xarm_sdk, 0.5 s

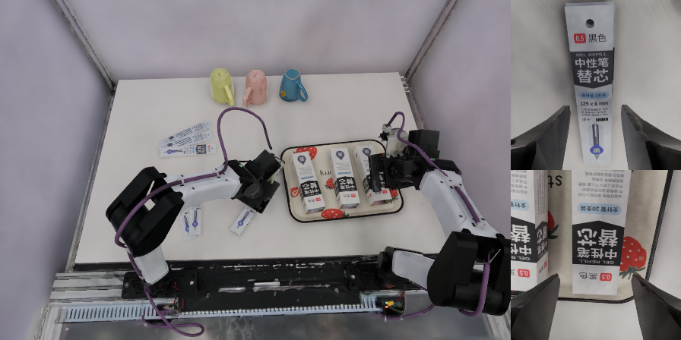R 253 -336 89, 47 7 -88, 14 -99 -1, 73. L 227 43 28, 27 -19 -94, -59 -81 0, 48. Camera -115 39 907, 46 0 -89, -3 -100 -1
right.set_servo_cartesian([252.8, -335.6, 88.8, -179.6, -28.5, 8.0])
right.set_gripper_position(746)
left.set_servo_cartesian([227.3, 43.4, 28.1, -179.9, -19.2, -36.0])
left.set_gripper_position(497)

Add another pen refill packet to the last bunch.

right.set_servo_cartesian([252.7, -335.3, 88.7, -179.5, -28.5, 8.0])
right.set_gripper_position(753)
left.set_servo_cartesian([235.8, 81.3, 76.8, -179.1, -19.2, -28.6])
left.set_gripper_position(502)
